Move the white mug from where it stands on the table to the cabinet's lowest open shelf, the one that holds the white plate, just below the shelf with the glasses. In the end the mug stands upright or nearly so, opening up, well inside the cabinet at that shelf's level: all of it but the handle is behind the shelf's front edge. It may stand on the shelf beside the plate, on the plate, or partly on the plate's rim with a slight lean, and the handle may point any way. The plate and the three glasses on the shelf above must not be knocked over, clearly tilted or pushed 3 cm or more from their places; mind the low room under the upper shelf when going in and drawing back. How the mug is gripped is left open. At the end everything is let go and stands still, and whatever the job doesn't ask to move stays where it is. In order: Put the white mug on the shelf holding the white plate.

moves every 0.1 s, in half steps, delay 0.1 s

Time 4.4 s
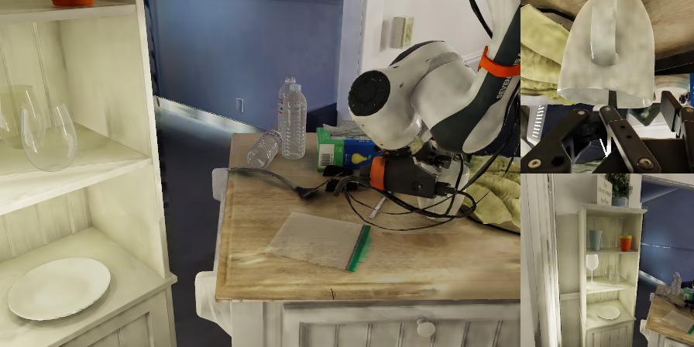C524 R583596474553558562420510560046e582470364

R504516536
R500510530
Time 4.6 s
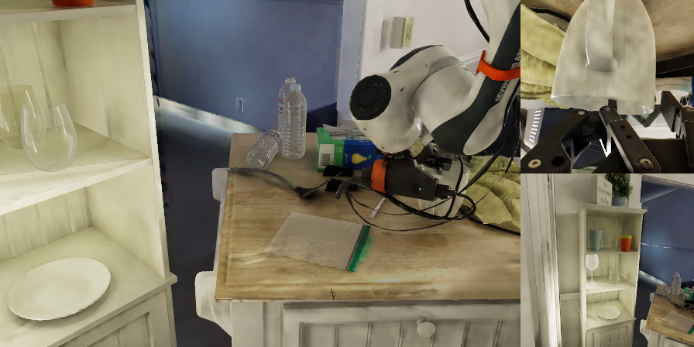C524 R585598476553558561420510560046e581471367

R499506524
R496502521502500501486
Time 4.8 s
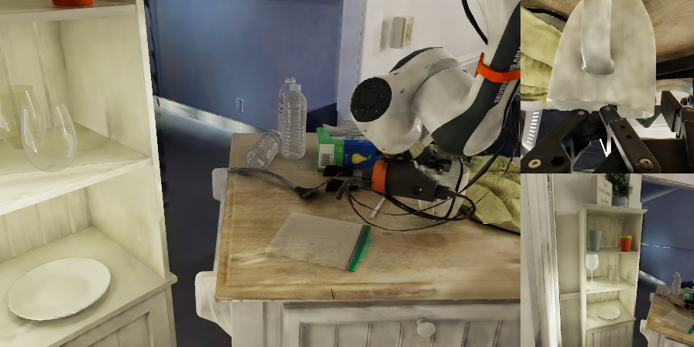C524 R585599477553558561420510560046e581472368

R495500518502500501486
R494498515502500501489
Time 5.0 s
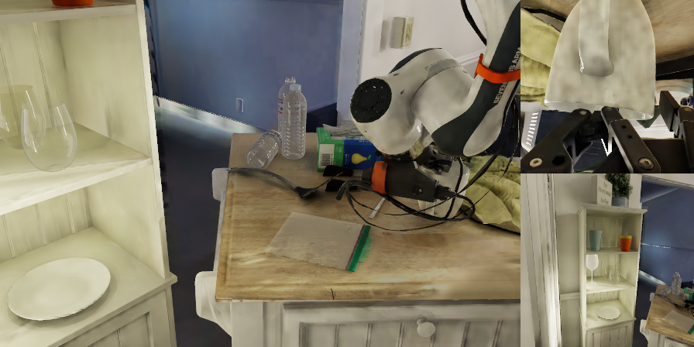C524 R585599478553558561420510560039e580472368

R495498513
R495498513
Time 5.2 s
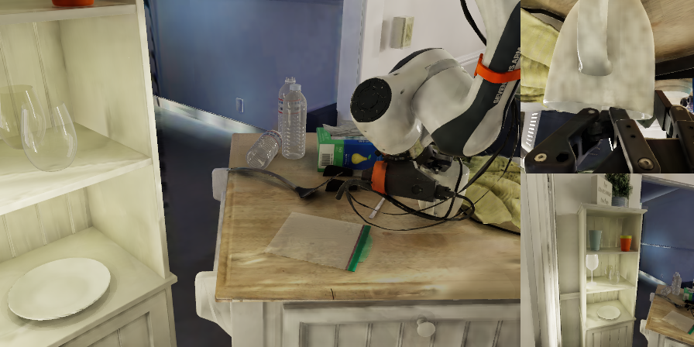C524 R585599478553558562420510560032e580472368

R496498512
R497500510
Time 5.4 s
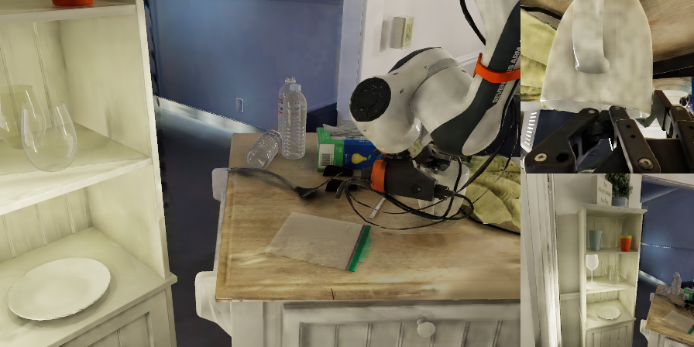C524 R585599479553558562420509560032e580472368

R500502504
hold
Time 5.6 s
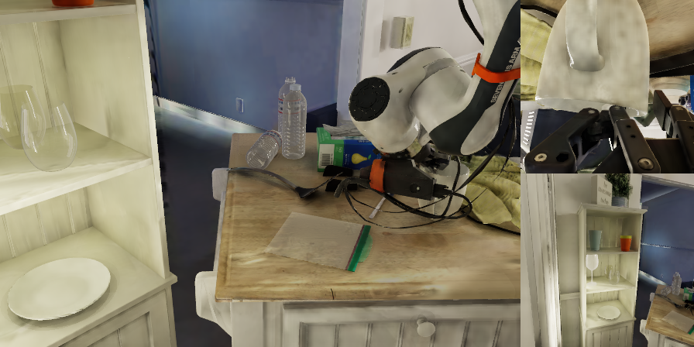C524 R584599479553558562420509560032e580473369

hold
hold
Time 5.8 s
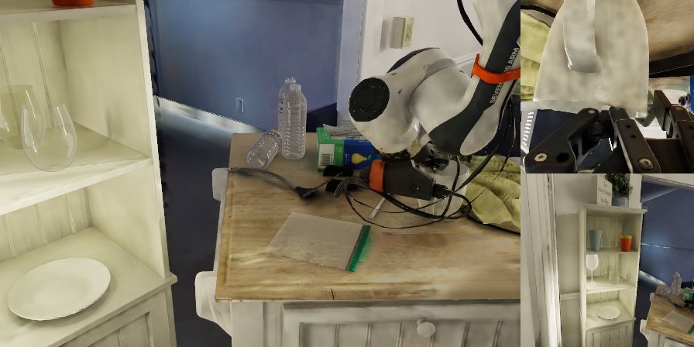C524 R584599480553558562420509560032e580473369

R500498500500500500468
R498498499500500500468
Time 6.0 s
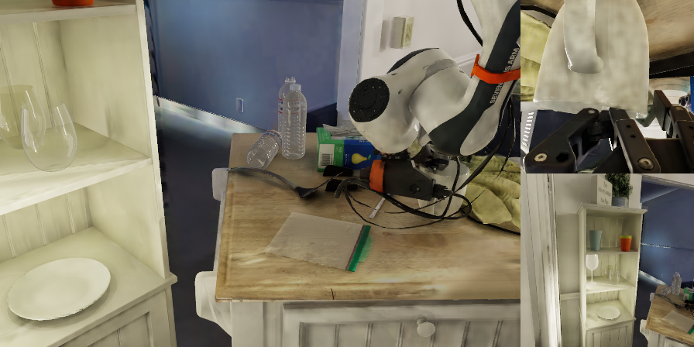C524 R584599480553558562420509560031e580473369

R500498500500500500471
R499498497500500500481
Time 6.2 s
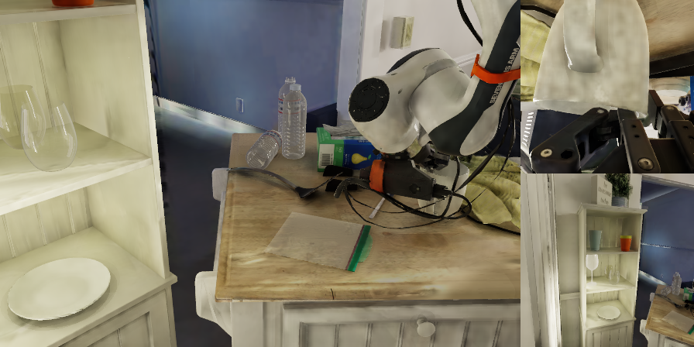C524 R584599480553558562420509560017e580473369

R499498497498500499486
R499500497498500499487
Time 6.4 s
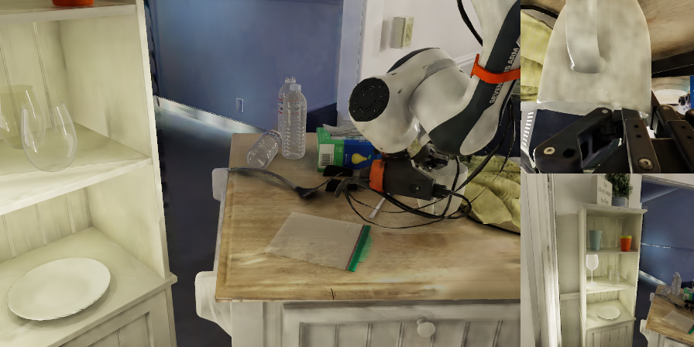C524 R584599480553558562420509560014e580473369

R499500497498500499487
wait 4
R499492497
R499484497
R499462497
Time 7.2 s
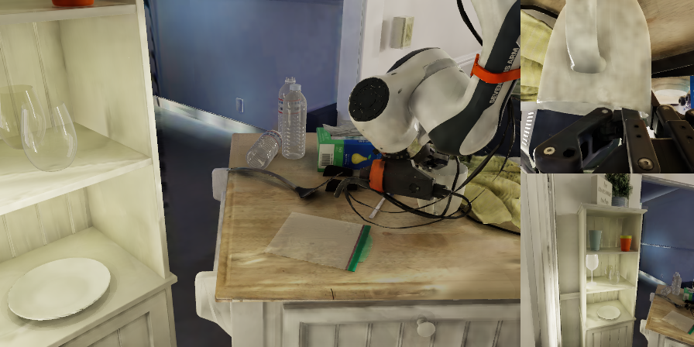C524 R584599480553558562420509560014e580473369

R499440497
R500420500
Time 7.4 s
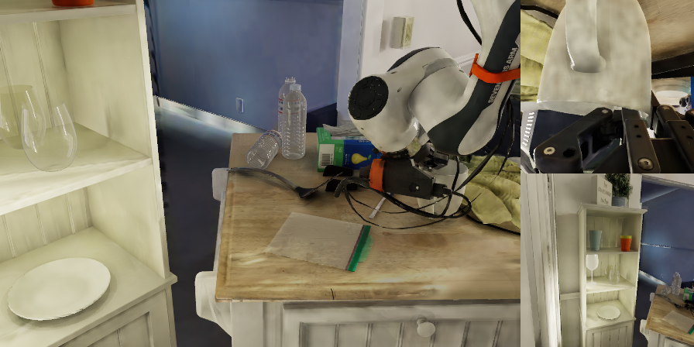C524 R584599479553559561421510560014e580473369

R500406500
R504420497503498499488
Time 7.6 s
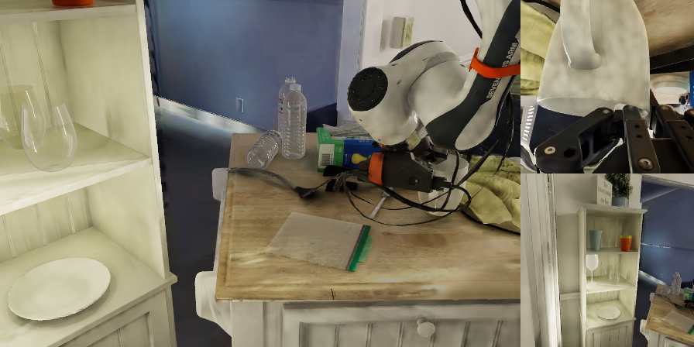C524 R584595480553559561421510560012e581471367

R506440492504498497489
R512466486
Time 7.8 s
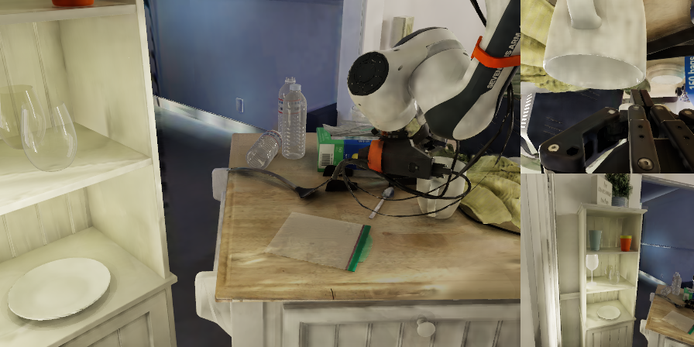C524 R583588482552559562420509559000e583470364

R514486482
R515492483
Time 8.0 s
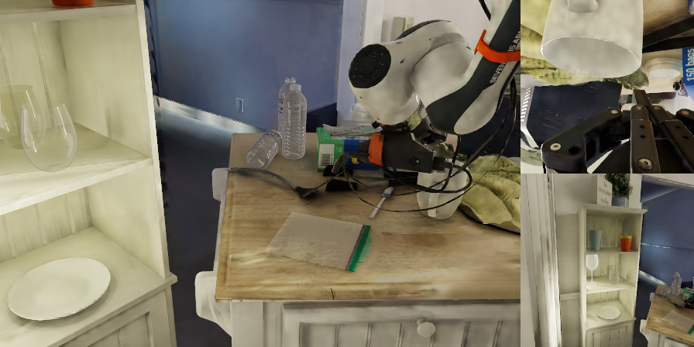C524 R583588481552559563419508559000e584469363

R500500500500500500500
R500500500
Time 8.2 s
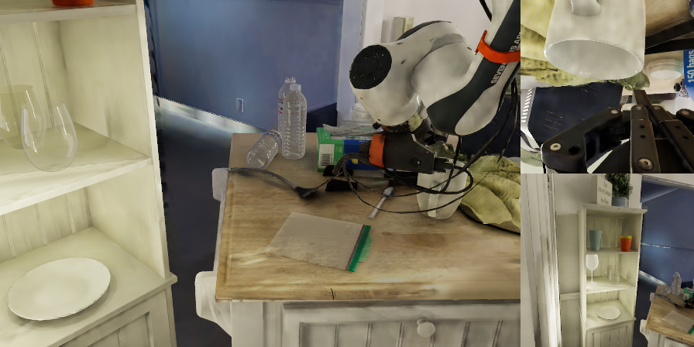C524 R583588481552559562419509559000e584469363

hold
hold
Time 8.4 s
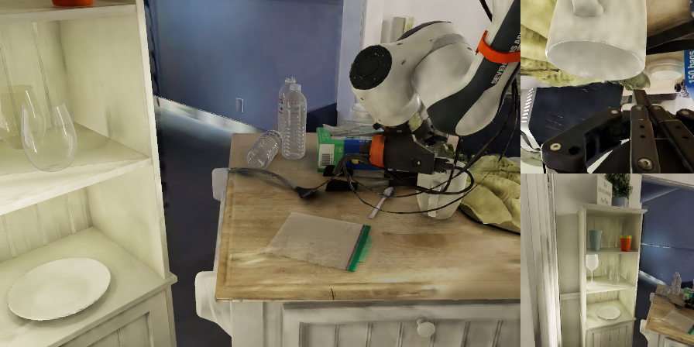C524 R583588481552559562420509559000e584469363

R499498502499500502540
R499500502499500502540
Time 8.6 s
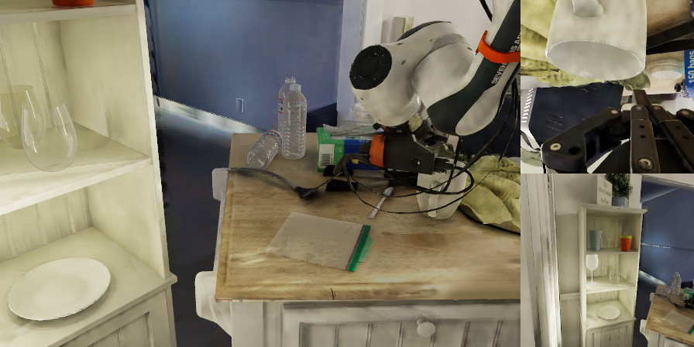C524 R583588481552559562420509559002e584469363

R499500502495502504540
R499502502492502507534
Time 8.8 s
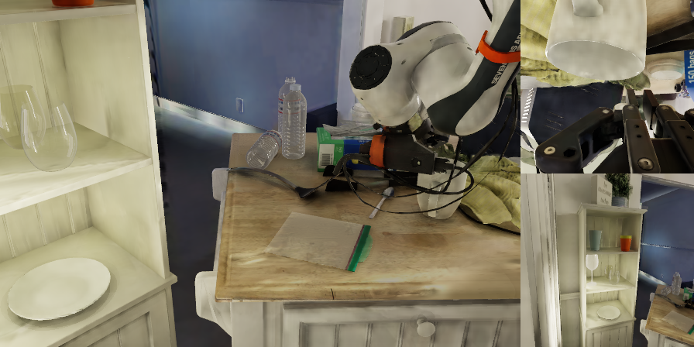C524 R583588481552559562420509559017e584469363

R500512504489502508525
R500520509486502509515
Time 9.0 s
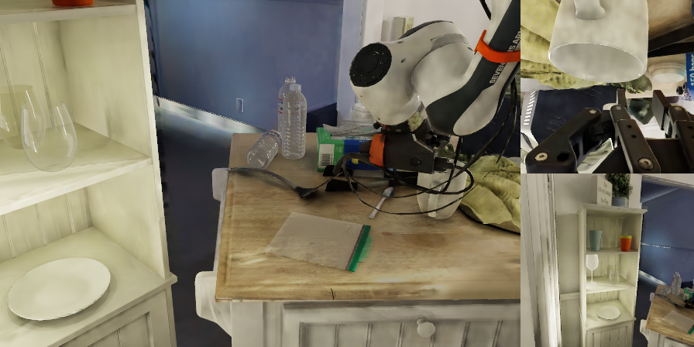C524 R583589480552561560420509560039e584469363

R501532512489500508507
R502540514492500507500
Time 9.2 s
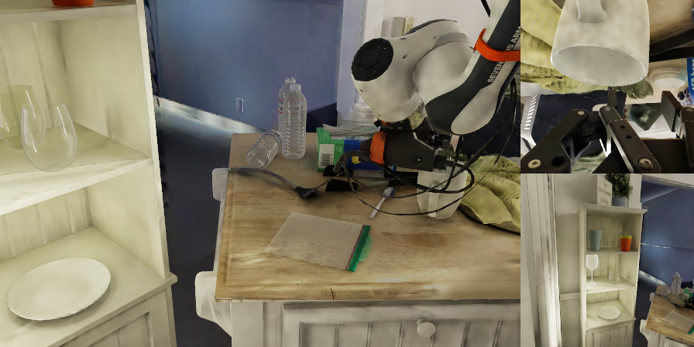C524 R584589480551563558420509560046e585469363

R501544516493500505500
R500546518
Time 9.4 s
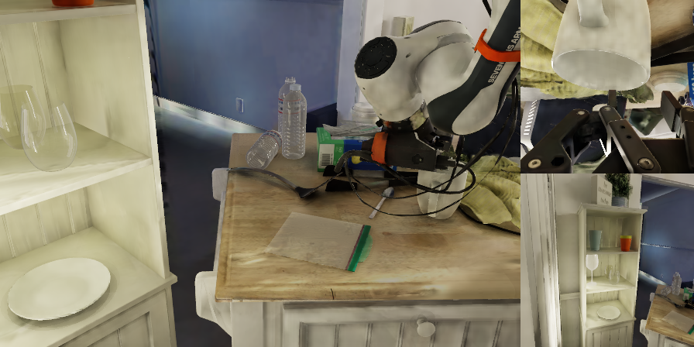C524 R584591479550565557420509560046e585469363

R497542519
R497538519
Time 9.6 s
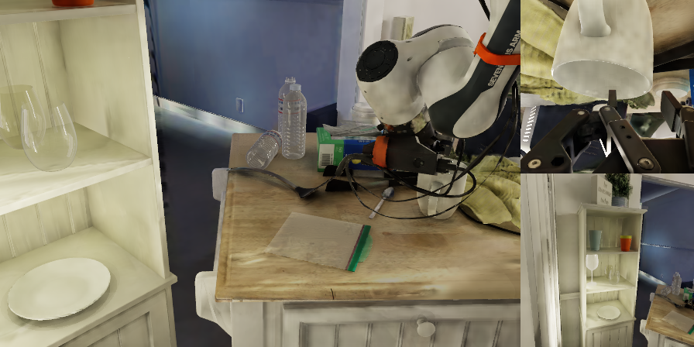C524 R585593479550566556420510560047e584470365

R497534519
R497532519
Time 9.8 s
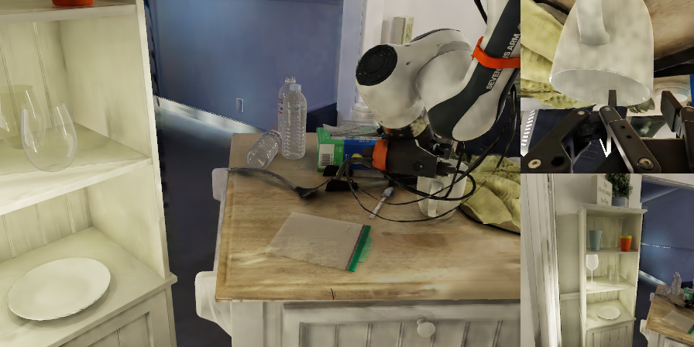C524 R585595480550567555420511559047e583471366

R497532519
R496528521
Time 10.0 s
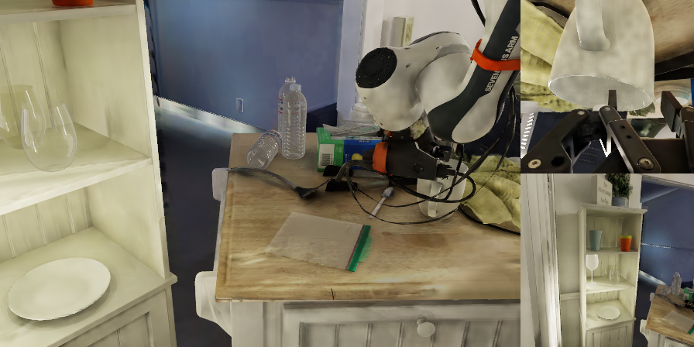C524 R585597480550567555420511559047e583471367

R494524520
R494518520
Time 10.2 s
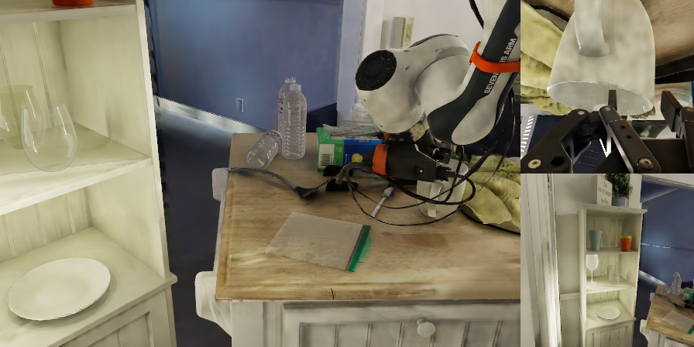C524 R585598480550567554420512559047e583472368

R495516518
R495514518
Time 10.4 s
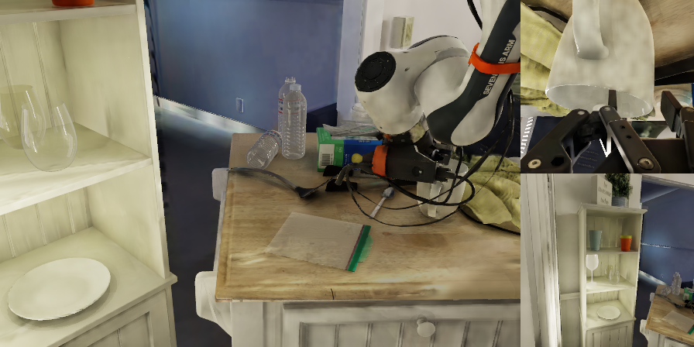C524 R585598480550567554420512559047e582472368

R495512518
R496512516
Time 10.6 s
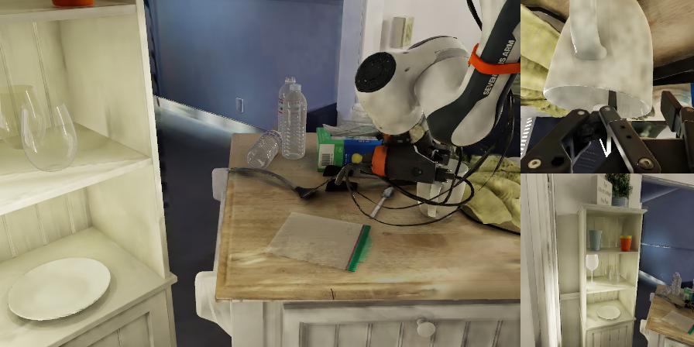C524 R585599481550567555420511559047e582472369

R497510510
R499506506
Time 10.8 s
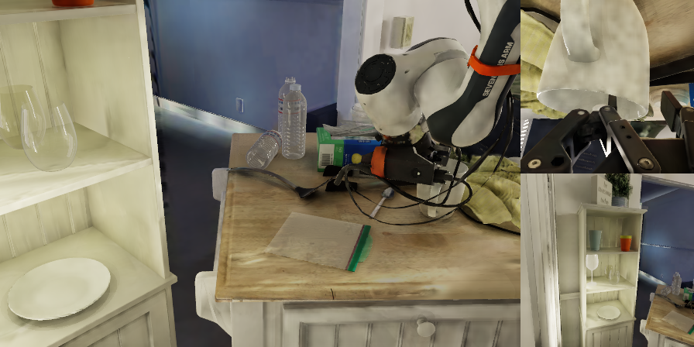C524 R585599482550567555420510560047e582473370

hold
hold
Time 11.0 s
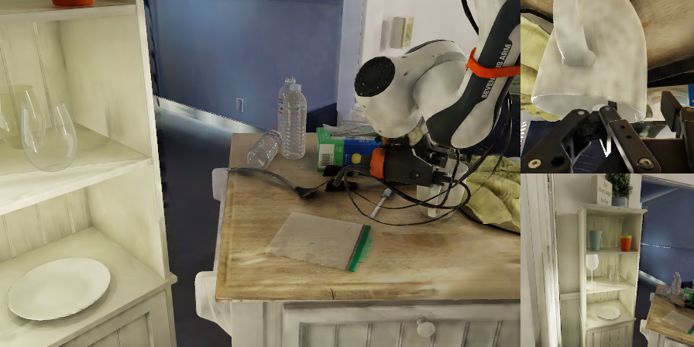C524 R585600482550567555420510560047e581473371

R501496498
R499496497
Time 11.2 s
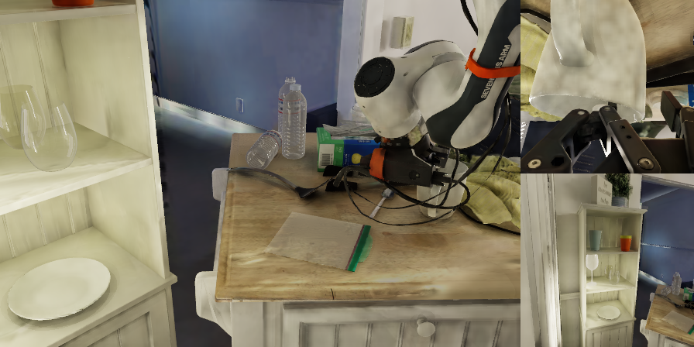C524 R584600482549567555420510560047e581473371

R499496497
R499496497
R499496497
R499496497
R499496497
R499496497
R501496494500500500486
R503496490500500500486
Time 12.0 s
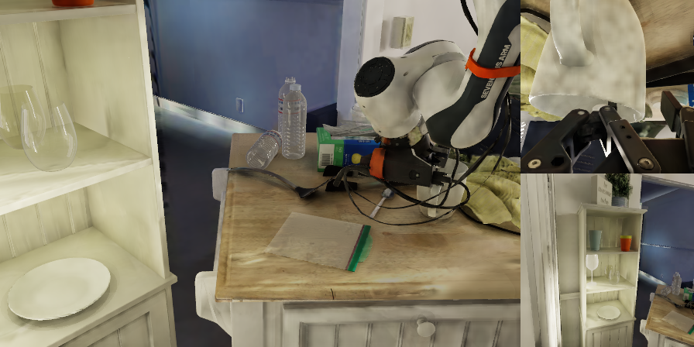C524 R584600482549567555420510560045e581473371

R503496490500500500460
R503496490500500500466
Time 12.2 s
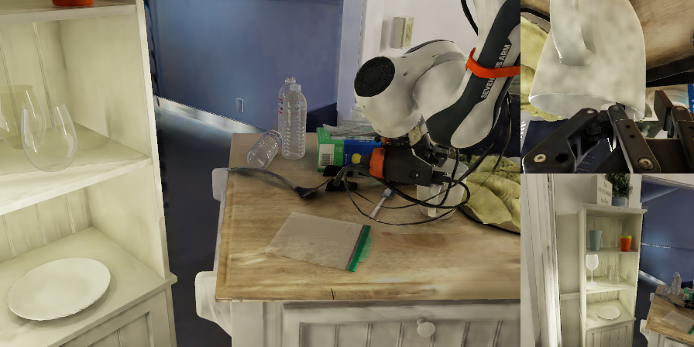C524 R584600483549567556420509560033e581473371

R503498490500500500468
R504498488500500500477
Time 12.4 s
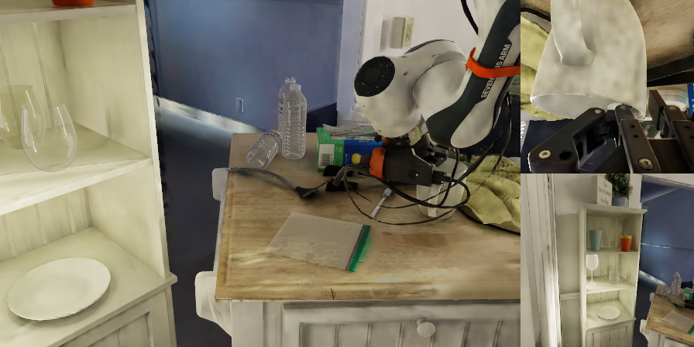C524 R584600482549567556420509560019e581473371

R503498490500500500486
R503498490501500498488
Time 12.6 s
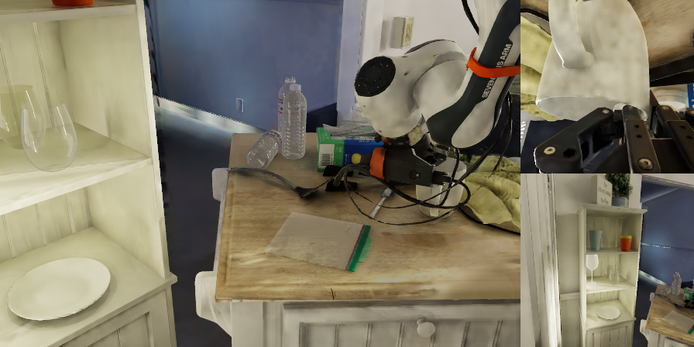C524 R584600482549567556420509559013e581473371

R503498495501500498488
R502498496501500498488
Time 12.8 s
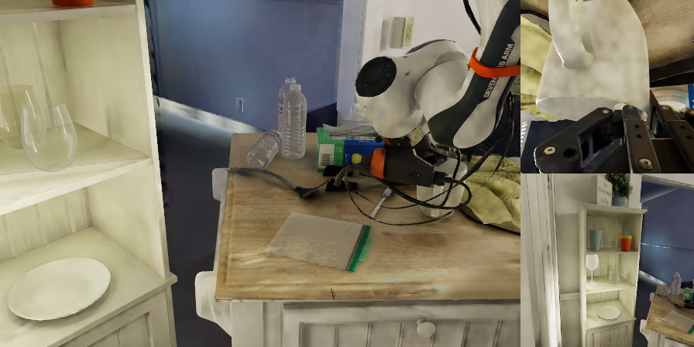C524 R585600481549567556420509559013e581473370

hold
hold
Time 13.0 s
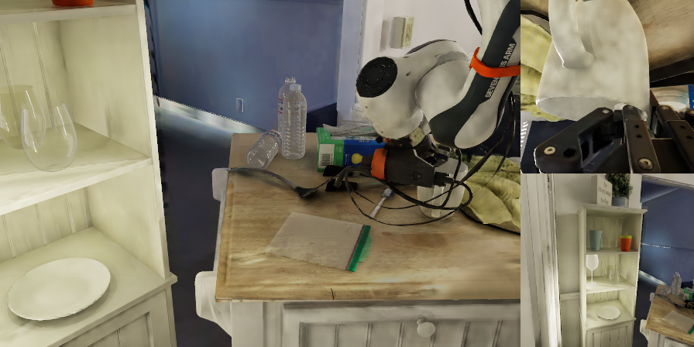C524 R585600481549567556420509559013e582473370

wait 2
R502494501
R502490501
R502484501
R502478501
R501474503
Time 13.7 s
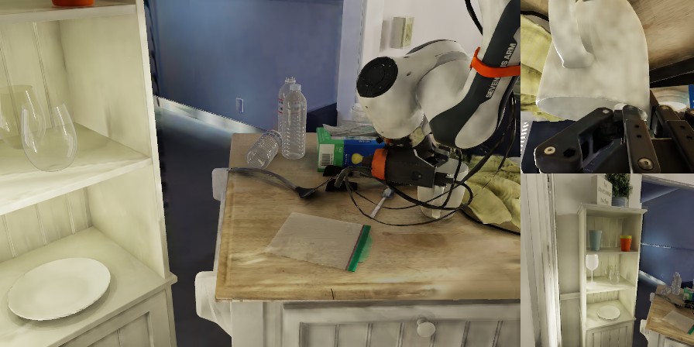C524 R585600481549567556420509559013e582473370

R501470503
R501472503
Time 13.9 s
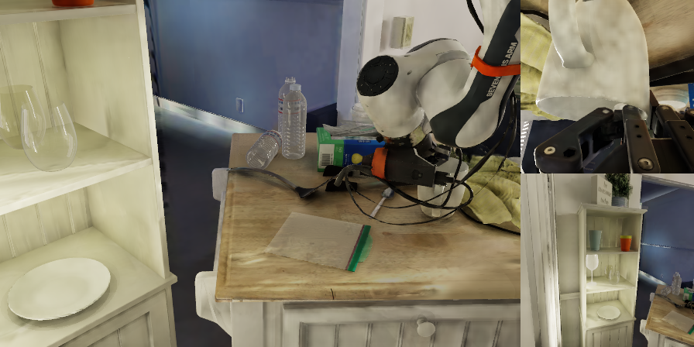C524 R585599481549567556420509559013e582472369

R502478501
R504482502
